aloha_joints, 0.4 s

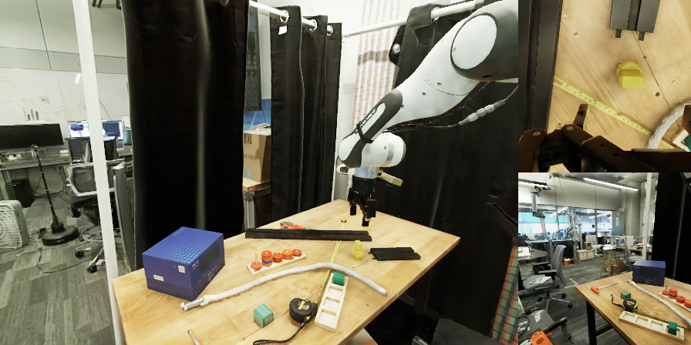R joints -33 19 -2 -116 3 136 -91, 491 -348 139, 2 0 -100, -79 62 -2, 82. Camera 136 473 532, 70 -67 -24, -69 -72 -2
[-0.584, 0.324, -0.041, -2.031, 0.059, 2.368, -1.583, 1.00]

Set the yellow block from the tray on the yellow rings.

[-0.577, 0.290, -0.049, -2.040, 0.039, 2.323, -1.559, 1.00]
